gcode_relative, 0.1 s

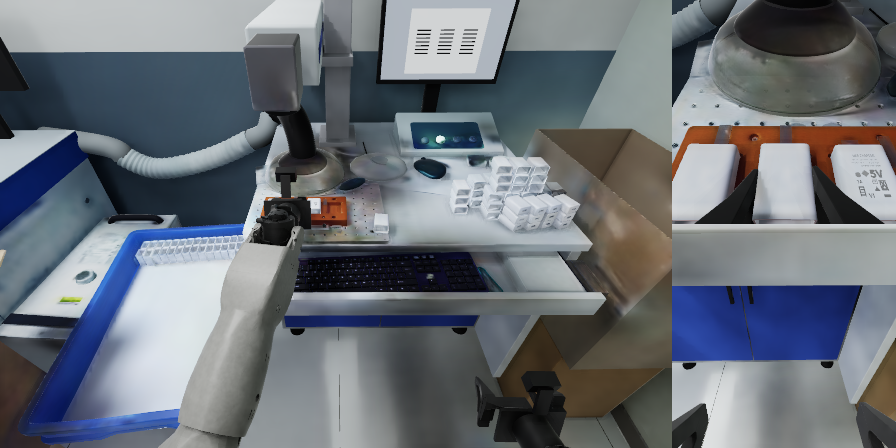R 441 -248 181, 93 0 -36, -1 -100 -2, 89. L 813 167 318, 93 -1 -38, -1 -100 0, 33. Base. Camera 155 61 800, 77 0 -64, 0 -100 0

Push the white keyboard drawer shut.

T2 G91 G1 X-0.2 Y0.3 Z0.4 A0.1 B0.1 C0.1 S25.3
